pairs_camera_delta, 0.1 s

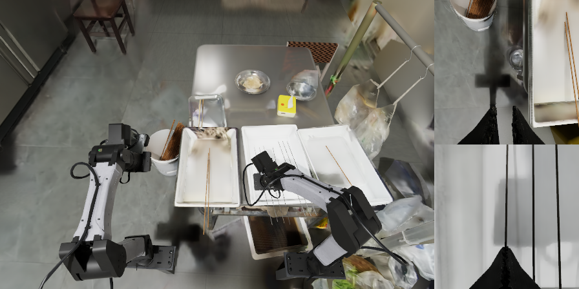R 193 163 970, -1 24 97, 100 -5 3, 2. L -255 71 834, 16 17 97, 99 -2 -16, 18. Camera 951, 0 -55 -84

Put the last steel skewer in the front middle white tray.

R: position x=+0 y=+0 z=+0 grip=-2 | L: position x=+0 y=+0 z=+0 grip=-1
